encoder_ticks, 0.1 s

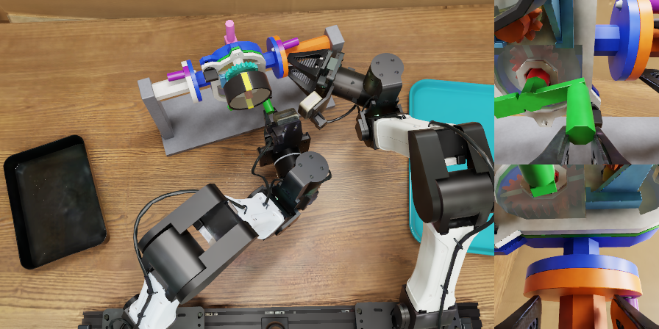R joints 7 124 65 57 -56 -91, 491 -40 186, 43 90 0, -1 0 100, 46. L joints -51 118 52 54 -67 -11, 395 5 154, 96 28 -9, 28 -96 0, 16. Camera 30 42 908, 33 2 -94, -2 -100 -2
2130,3454,2786,2701,1407,1011,46,1469,3385,2640,2663,1284,1928,16

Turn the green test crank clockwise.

2129,3459,2792,2707,1386,1011,45,1470,3384,2639,2664,1285,1929,16
